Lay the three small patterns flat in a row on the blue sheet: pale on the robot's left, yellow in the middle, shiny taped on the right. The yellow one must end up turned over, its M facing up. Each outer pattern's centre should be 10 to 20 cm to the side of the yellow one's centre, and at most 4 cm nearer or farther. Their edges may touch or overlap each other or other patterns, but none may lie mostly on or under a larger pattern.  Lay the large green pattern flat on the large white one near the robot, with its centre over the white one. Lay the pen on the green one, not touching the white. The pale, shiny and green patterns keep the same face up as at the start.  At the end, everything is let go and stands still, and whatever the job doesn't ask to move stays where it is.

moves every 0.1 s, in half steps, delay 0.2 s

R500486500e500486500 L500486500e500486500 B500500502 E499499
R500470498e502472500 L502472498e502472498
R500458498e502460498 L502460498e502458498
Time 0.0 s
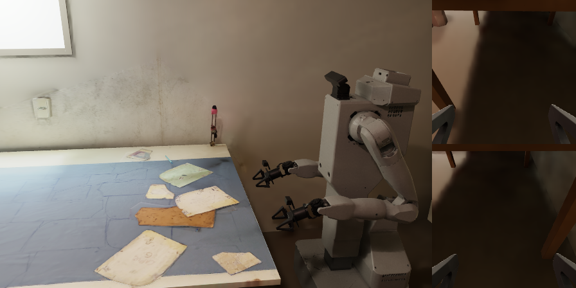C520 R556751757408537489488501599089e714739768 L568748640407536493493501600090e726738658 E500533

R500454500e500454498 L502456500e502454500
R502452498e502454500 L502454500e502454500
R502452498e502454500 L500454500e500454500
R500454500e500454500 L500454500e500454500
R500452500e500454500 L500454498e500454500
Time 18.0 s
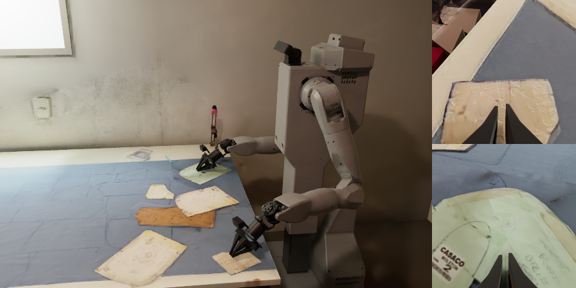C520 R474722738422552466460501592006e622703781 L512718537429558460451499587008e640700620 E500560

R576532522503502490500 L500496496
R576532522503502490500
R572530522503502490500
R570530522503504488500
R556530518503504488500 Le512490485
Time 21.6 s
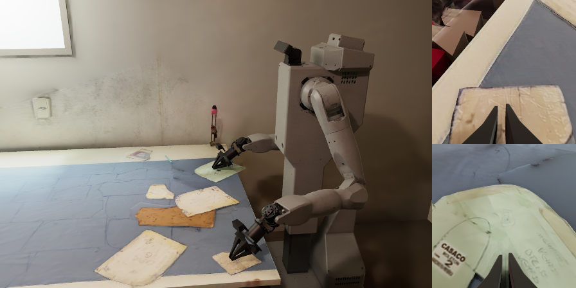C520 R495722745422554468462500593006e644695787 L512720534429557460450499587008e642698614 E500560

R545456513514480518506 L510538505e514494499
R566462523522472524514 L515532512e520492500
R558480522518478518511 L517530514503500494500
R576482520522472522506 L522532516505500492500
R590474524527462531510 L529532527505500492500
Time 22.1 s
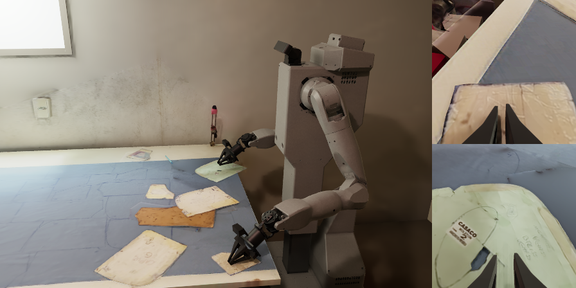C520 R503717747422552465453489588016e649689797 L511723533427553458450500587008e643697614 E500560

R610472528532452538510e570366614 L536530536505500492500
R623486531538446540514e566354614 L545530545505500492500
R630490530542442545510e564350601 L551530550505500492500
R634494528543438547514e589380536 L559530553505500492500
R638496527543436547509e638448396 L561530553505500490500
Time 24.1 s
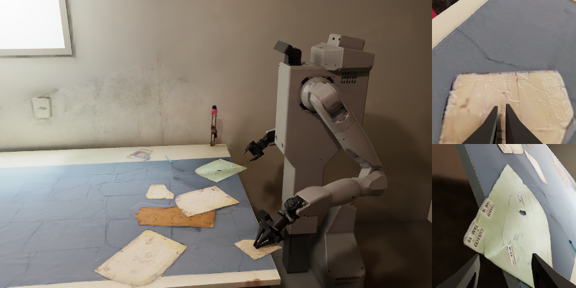C520 R542713759430535437437429531049e685668784 L536723558427553456449500586008e671692635 E500560

L513524511505500492500
L513524511505500492500
L513526511505500492500
L513526511505502492500
L513524513505502492500
R500502498505498509500 L511518511505500492500
R498506496508496517500 L511510509505500492500
R497516494513494534500e495524429 L508492505505502492500
R497526492519492548500e490530421 L506476503503502494500
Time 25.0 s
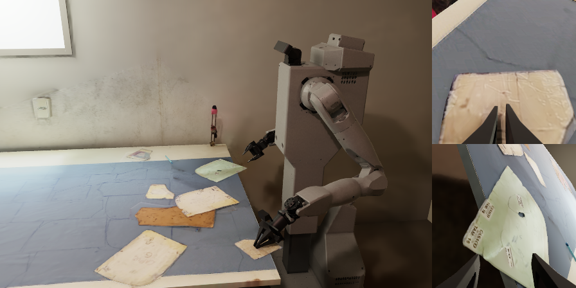C520 R542713759430533437440425528049e685669782 L537723558428554456449500586008e671691635 E500560

R495532487522494557500e484532426 L520462504486506495506
R498536484524490561500 L532448505472510495506
R494536481524488561500e473522511 L557450510457516489517
R488536477526488563500e464520557 L575458516447518484514
R478534461523486553493e458522572 L582470523442522482518
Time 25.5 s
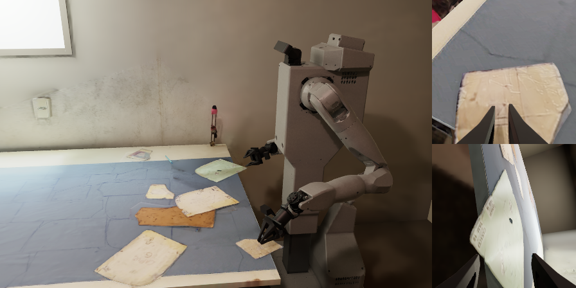C520 R540718757423514437472405513049e682674770 L542718560430555455453512587016e678687634 E500560

R464530456520488540493e449528565 L586476525438524481512e595412516
R454518457512492521490e451530543 L582482523436526481517e583420531
R453504467503496506494 L578490524440524482512e568430539
R467490485500500502495 L556502522463514488509
R481492490 L535498510477508494500
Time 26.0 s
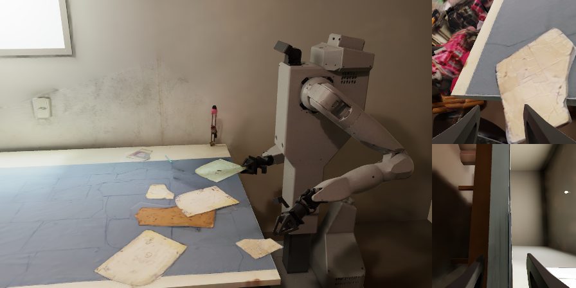C520 R534725748426501433499400499038e674680779 L559712564428540444473559576044e696671634 E500560

R495496493498502500464e496494524 L510490503488506499500e499506548
R498496498498502500465e497492530 L500488500496504502500e485524563
R502498502500498500480 L496490502
R499500512 L494490501
R500488504 L492486499
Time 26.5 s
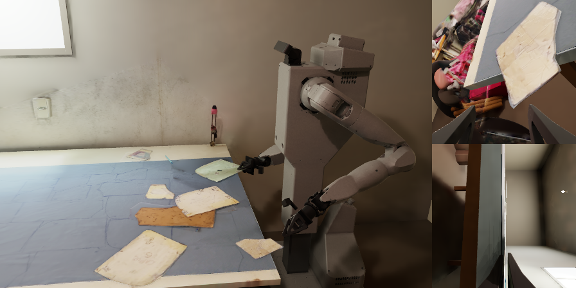C520 R530724745426500433500400501004e671682780 L567715566427536442481571568050e702667643 E500560

R500474502 L492486499
R502458502 L496490500e479522546
R502440502 L498494500e473528562
R502446502e513478526 L500496500
R502460498e509480529 L495500506
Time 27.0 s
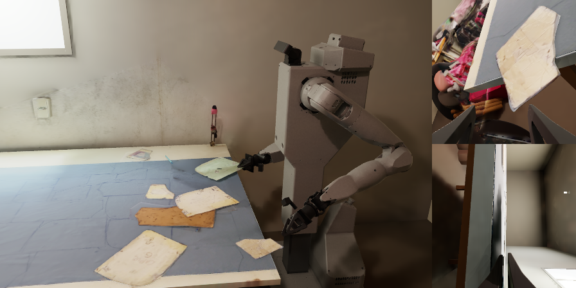C520 R530720746426501433499400499005e672681782 L567714565426535442481572567050e700669647 E500560

R502482498 L498496498e487510527
R500492502 L505494494e487512531
R500494504
R500494502 L497502508
R500494502 L498498502
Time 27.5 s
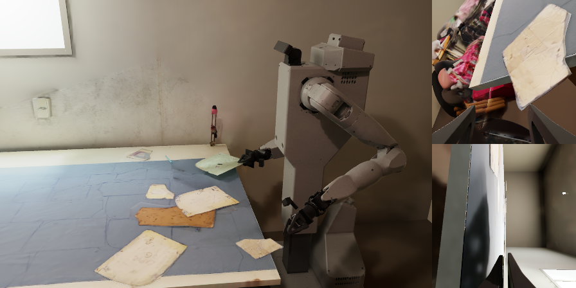C520 R530714745426501433499400500005e674679785 L567713564427534441480572567050e697672653 E500560

R498494502 L498496498
R500494502
R500494502
R500496500
hold
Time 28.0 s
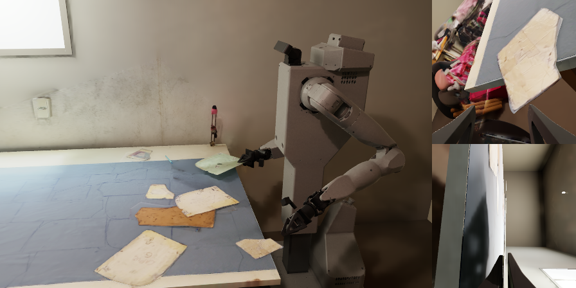C520 R530714746426501433499400500005e674679785 L566714566426535442480571568050e696673655 E500560

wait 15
R494490485502496498496
R489482469502492498496
R477460433502482498496
R466444408502474498496e443526542
R455438391504470500496e415536557
R451444390508466501496
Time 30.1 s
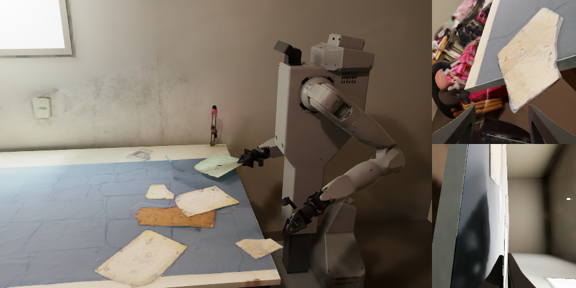C520 R528711737431505428495400498005e670681786 L566714566426535442480571568050e696673655 E500560

R447464388510466499496
R446474380510464499496e355552537
R448486362510460497496e331552536
R445494355514454497496e306550532
R434502348518450498496e279548515
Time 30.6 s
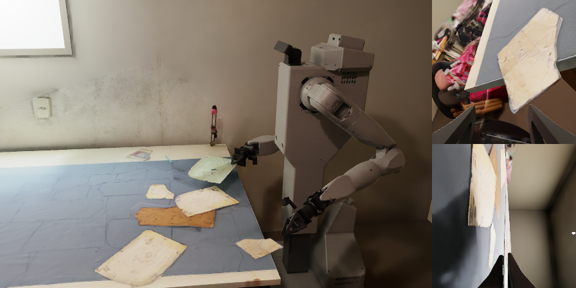C520 R520703710452509413494400492005e649691793 L566714566426535442480571568050e696673655 E500560

R430498324519444496496e251546494
R433502320521444496496e246536485
R431508320521446496496e239526476
R434516340522454498496e260514483
R442524359522460498496e282504487
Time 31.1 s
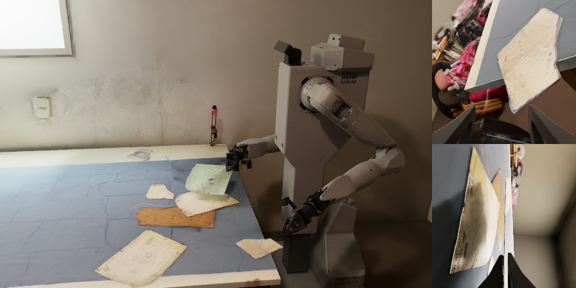C520 R513704690470515406494401486005e624698795 L566714566426535442480571568050e696673655 E500560

R450530384520468500496e311494496
R455530409518476500496e341488501
R463524436516484502514e370482510
R470516463514490501513e402480518
R475510485516496502528e431480521
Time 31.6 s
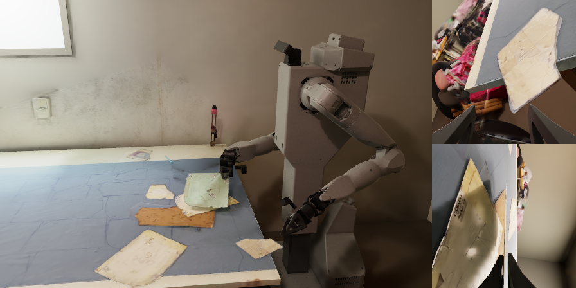C520 R508707672486522403495402478005e601700794 L566714566426535442480571568050e696673655 E500560

R482506502518500500519
R489510507522500498528
R502514498526498497519
R502510500524498497528
R495502506522500498519e466484513
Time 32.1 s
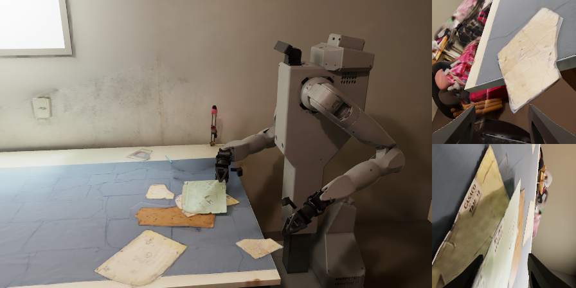C520 R504712670489536407495407464042e588697796 L566714566426535442480571568050e696673655 E500560

R495498524516500500510e477480528
R498496540510500501500
R498494556
R510498559
R512480556
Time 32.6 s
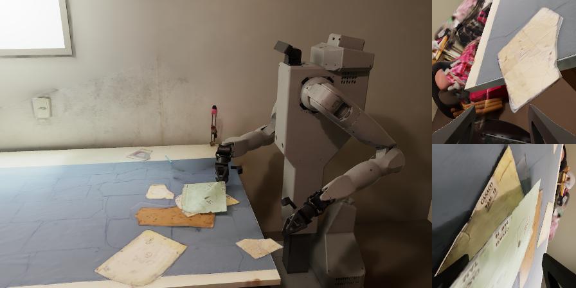C520 R504713674489551414494414450068e583694801 L566714566426535442480571568050e696673655 E500560

R511462547
R505458533e492472541
R502462522e487476531
R499480514
R499492506
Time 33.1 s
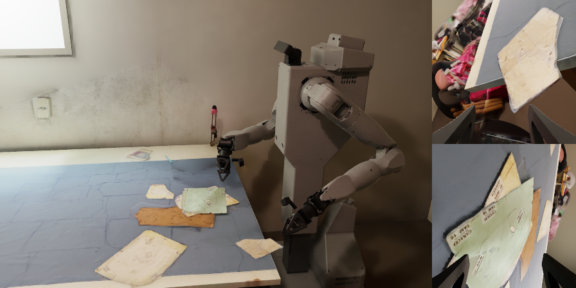C520 R507708684490551415493414450068e585690810 L566714566426535442480571568050e696673655 E500560

hold
hold
hold
hold
hold
hold
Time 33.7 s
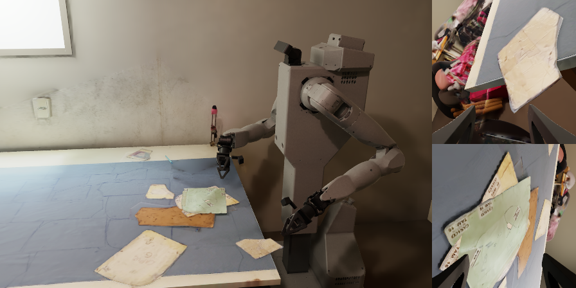C520 R506705685490551415494414449068e584688813 L566714566426535442480571568050e696673655 E500560

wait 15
R487496513496506498500
R473492527493512493500
R441486558485526486493
R421488582482536480493
R407490599480544476489
R407490599479544474493
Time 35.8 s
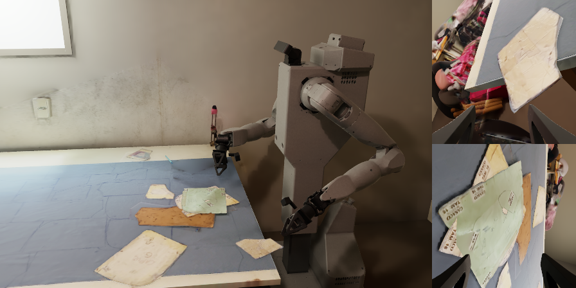C520 R498702692483545412482411458064e586687815 L566714566426535442480571568050e696673655 E500560

R409488597479544474490
R407488597479544474494
R407490599476544475490
R405494598476544475493
R405500596476544475490
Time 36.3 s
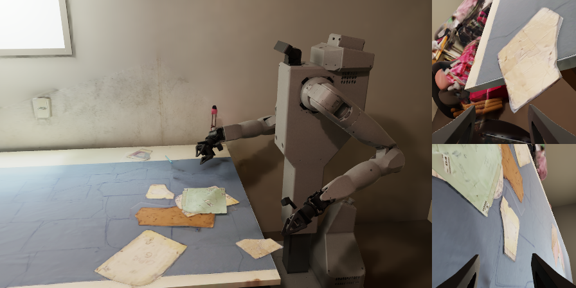C520 R474697717458534416451414490047e590685818 L566714566426535442480571568050e696673655 E500560

R404502592475544475493
R404502592475544475490
R404504592477544473493
R399496594476544475490
R397492596474546477493
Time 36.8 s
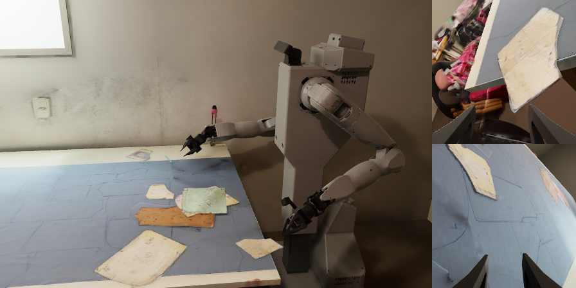C520 R450698743434531431436430530030e588688814 L566714566426535442480571568050e696673655 E500560

R397492594474546477490
R400496590475544475494
R400496590474544477491
R398496592476544479494
R406510585478540480500
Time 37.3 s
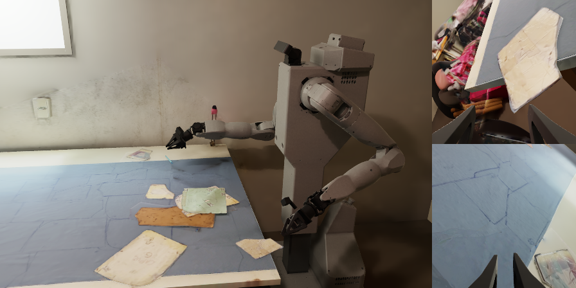C520 R425699768419536454442455568013e577690804 L566714566426535442480571568050e696673655 E500560

R413520575478538480500
R418532570480536482500
R421540566480534482500
R423542566480532482500
R425536564482532482500
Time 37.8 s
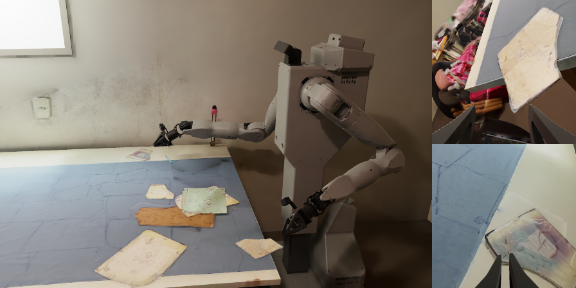C520 R404706790414545477464478591007e559687793 L566714566426535442480571568050e696673655 E500560

R450514539489520491500
R452512533489518491500
R469510523491512493500
R464526534491518489500
R467508525492514495500
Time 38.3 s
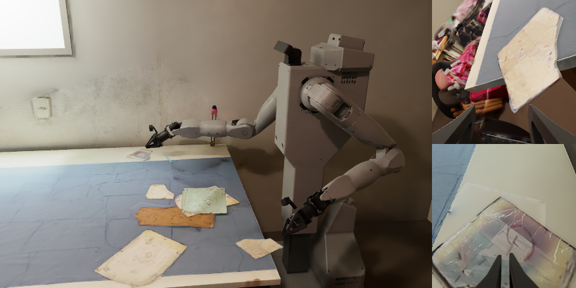C520 R390714804416553489483493598007e542679786 L566714566426535442480571568050e696673655 E500560

R469508523493512493500
R470500517492510495500
R478500514496508498500
R490492503
R496494496
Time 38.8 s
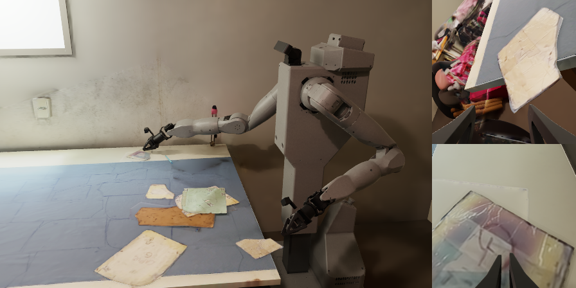C520 R384719811419558495494500600007e531670783 L566714566426535442480571568050e696673655 E500560

R502504496
hold
hold
hold
hold
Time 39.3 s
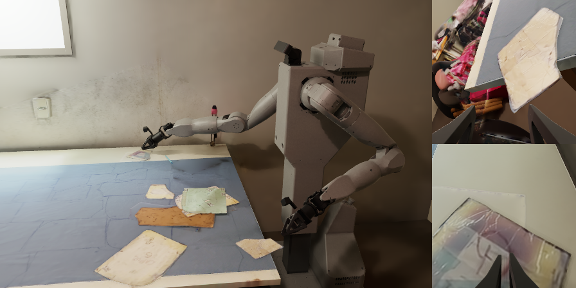C520 R383718811418558495494500600007e530668783 L566714566426535442480571568050e696673655 E500560

R498496500
R500496500
R498494500
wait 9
R500506500
R500514502
R504530502
R506536501
R510538499
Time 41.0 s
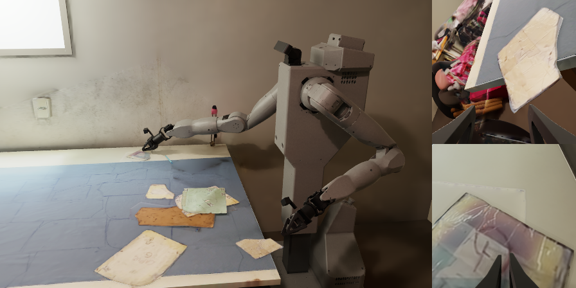C520 R383721811418558496495500600007e530668782 L566714566426535442480571568050e696673655 E500560

R514540498
R513534489
R514536483499498494500
R511536471499496494500
R510534461499496492500
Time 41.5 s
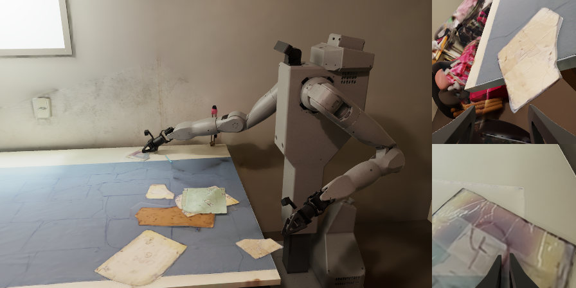C520 R382723812416554496495500600007e529667782 L566714566426535442480571568050e696673655 E500560

R511534449499494492500
R513534437499492492500
R518534423497490492500
R521534412497488492500
R523534410497488492500
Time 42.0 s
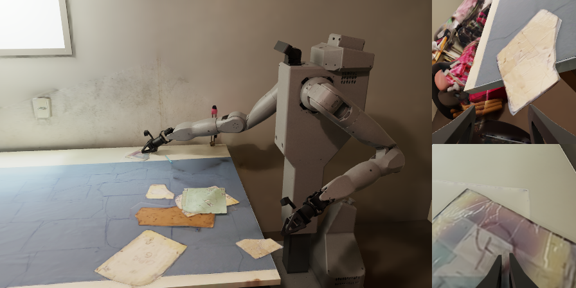C520 R382723810416553497495498600007e529667781 L565714567426535443481571568050e696673655 E500560

R525532412497488492500
R525532412497488492500
R525532412497488494500
R525530414497488494500
R525530414497488492500
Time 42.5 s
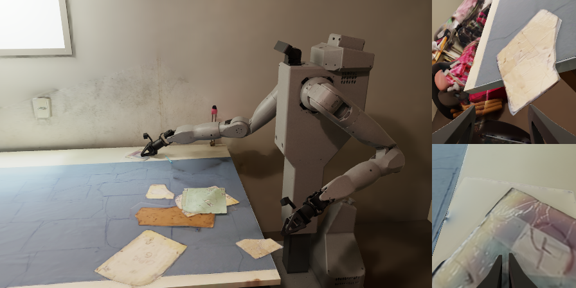C520 R384723795416554492489498599006e533674776 L565714567426535443481571568050e696673655 E500560

R525530416497488492500
R525530414497488492500
R525528414497488494500
R526528418497488494500
R500500500500500500500 B500500500
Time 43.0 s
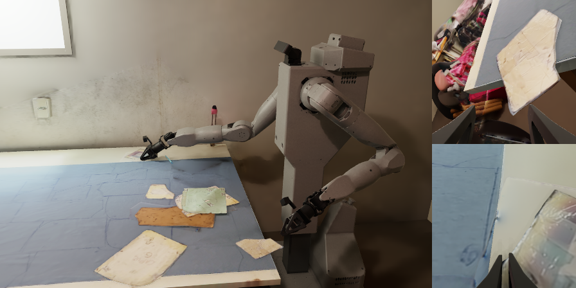C520 R386723780417554486482498598006e537678772 L565714567426535443481571568050e696673655 E500560

R500500500500500500500
R502500498
R504502500
R503502510
R501500506
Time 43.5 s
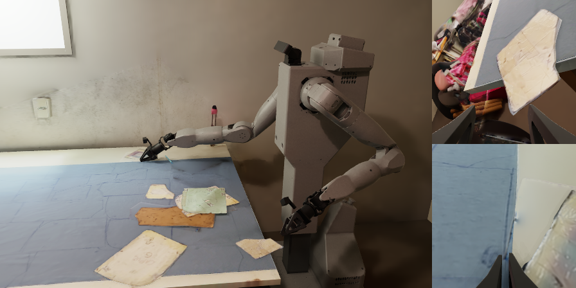C520 R386724775417554484480499598007e538679770 L565714567426535443480571568050e696673655 E500560

R502498504
R502498504
R502494504
R502488504
R501476510
R500466516
R499448546500506500500
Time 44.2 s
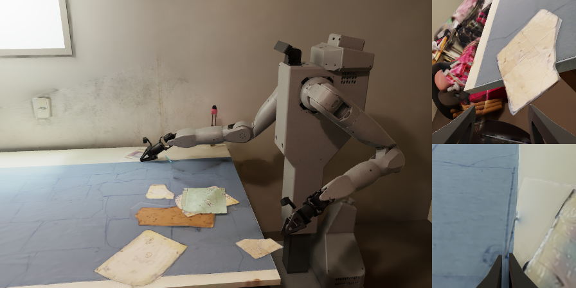C520 R386723775418555483480500598007e538679771 L565714567426535443480571568050e696673655 E500560

R500438574500510498500
R499446608500514498500
R499458631500516498500
R501492631500516496500
R501516625500514496500
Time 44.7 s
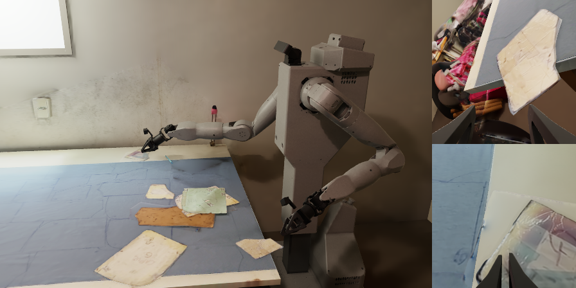C520 R386713790418556488486500599007e538678776 L565714567426535443480571568050e696673655 E500560

R503542593500510498500
R501552566498508498500
R505554533
R509550511
R510540499
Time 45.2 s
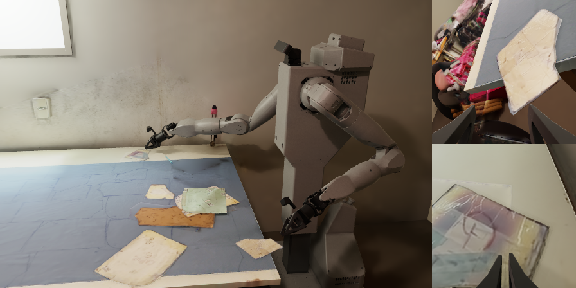C520 R387721816418558497496500600007e534672784 L565714567426535443480571568050e696673655 E500560

R512540497
R516536506
R517538512499502494500
R519538526501506492500
R520538536501508490500
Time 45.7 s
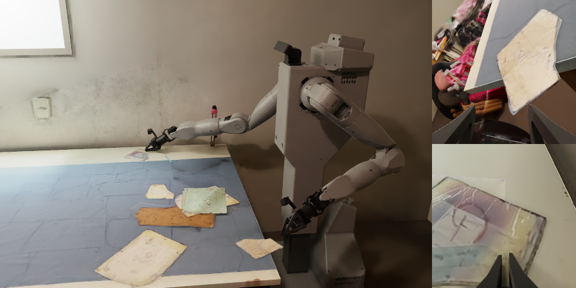C520 R386723818416554497496500600007e532670785 L565714567426535443480571568050e696673655 E500560

R523540534501506490500
R523542527501504490500
R528546503503502490500
R530546481503500488500
R533548455501496488500
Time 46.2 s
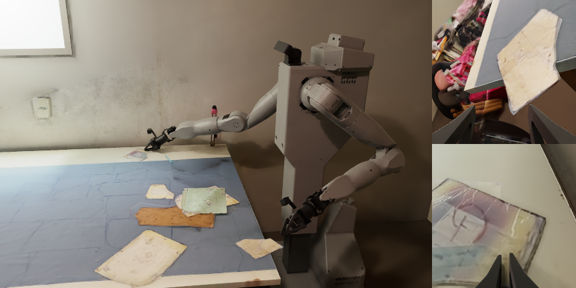C520 R385723819415552496497502600007e530667785 L565714567426535443480571568050e696673655 E500560

R531546439501494490500
R529548419499490490500
R526548406497488490500
R527548398495486489500
R527546392495486489500
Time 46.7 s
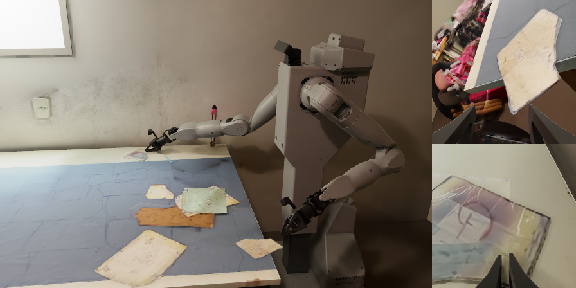C520 R387723815415553498497498600007e535674783 L565714567426535443481571568050e696673655 E500560

R527544390495486489500
R527544392495486489500
R525544410495488489500
R524544424495490489500
R522544442495490489500
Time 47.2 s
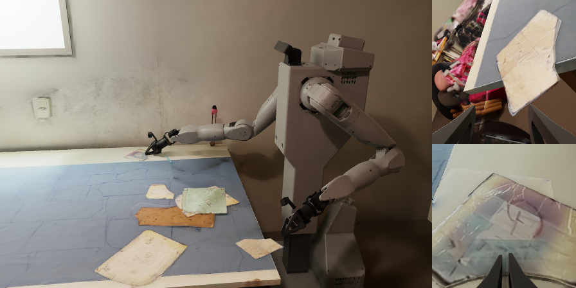C520 R389723801415553494491497600006e540679779 L565714567426535443481571568050e696673654 E500560

R521544452495492489500
R520544458495492489500
R520544458495494489500
R520544460495494489500
R520544460495494489500
R520542460495494489500
R520542460495494489500
R520542460495494489500
R520542460495494489500
R520544458495494489500
R520542460495494489500
R520542460495492489500
R519534466495494489500
R517524472495494489500
R514502483495496489500
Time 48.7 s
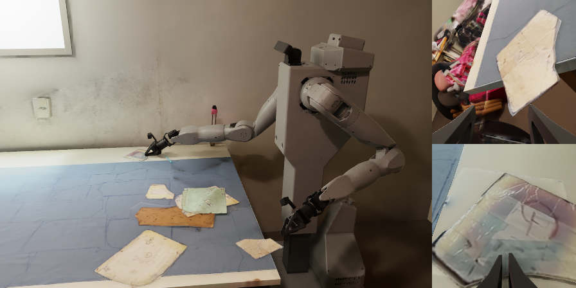C520 R389723797416553493490497599006e540680777 L565714567426535443481571568050e696673655 E500560

R510478499495498489500
R522444502493512487507
R530416505495526487506
R548406487494540483514
R563422458488546477512
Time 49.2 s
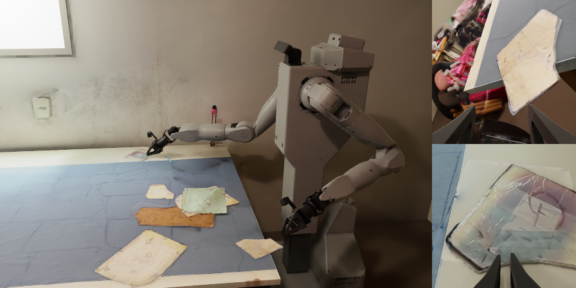C520 R394719797422562495494501600010e542681776 L565714567426535443481571568050e696673655 E500560

R581466432485550474519
R550474441488532481513e531504588
R569492455487540471507e526506601 L502492498e502500500
R594500489490558461512e514512556
R617506496488576457512e515498437 L502508500
